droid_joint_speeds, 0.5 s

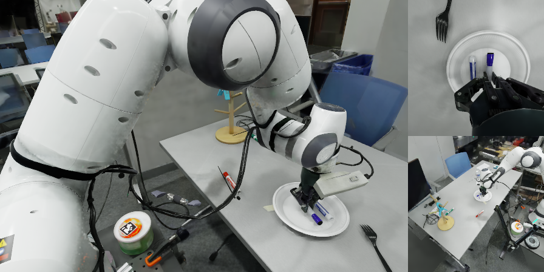R joints -8 39 6 -110 -7 148 -71, 617 -21 26, -1 -1 -100, -96 28 1, 18. Camera 82 -313 622, 44 74 -51, 84 -54 -6

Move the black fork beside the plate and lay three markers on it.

[-0.02, 0.00, 0.02, 0.00, -0.02, 0.00, 0.01, 1.00]
